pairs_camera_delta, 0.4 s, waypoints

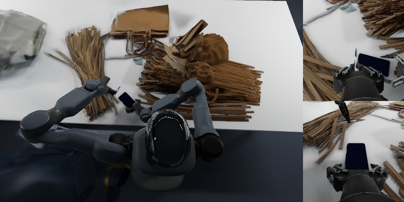R -178 23 1270, -49 -25 83, 71 -66 23, 99. L -282 -71 1193, 19 3 98, 85 49 -19, 14. Camera 1215, -2 -33 -95

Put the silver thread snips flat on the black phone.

R: position x=+24 y=-4 z=-47 rotation rx=-1.3 ry=+1.7 rz=-2.8 grip=+1 | L: position x=+16 y=+12 z=+7 rotation rx=+0.0 ry=+7.0 rz=+20.5 grip=-14
